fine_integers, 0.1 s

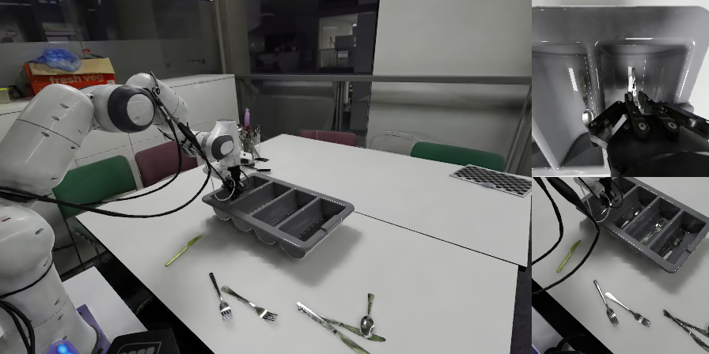R 693 175 63, 1 1 -100, 1 100 1, 20. Camera 35 -645 639, 66 63 -42, 67 -74 -6
69281,17517,6301,200,31327,211,1962

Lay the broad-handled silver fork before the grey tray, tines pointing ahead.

68492,16954,12822,345,31439,84,1896
